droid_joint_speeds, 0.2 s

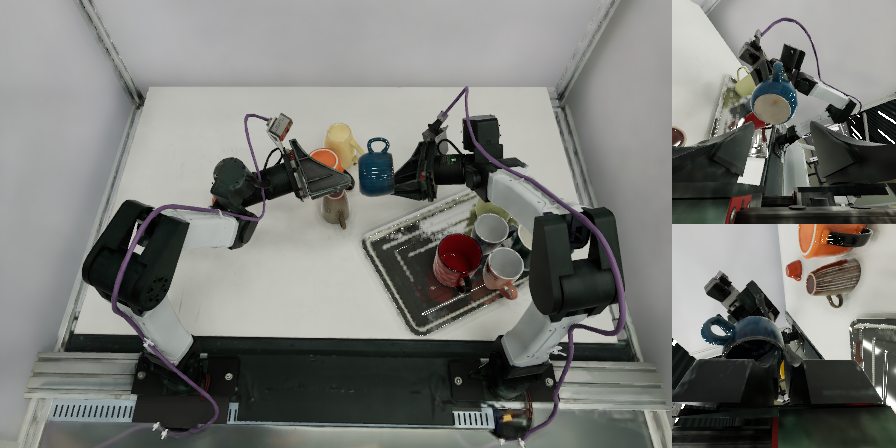R joints 9 96 62 -9 -64 54, 331 -82 188, 18 94 -30, -12 -28 -95, 7. L joints -24 98 42 72 47 -74, 313 6 232, 31 -94 13, -48 -3 88, 91. Camera -182 -6 940, 49 3 -87, 2 -100 -2

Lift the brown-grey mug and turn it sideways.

[0.09, 0.00, 0.17, -0.74, 0.23, -1.13, 1.00, 0.03, -0.31, 0.22, -1.27, -0.19, 0.67, 0.00]
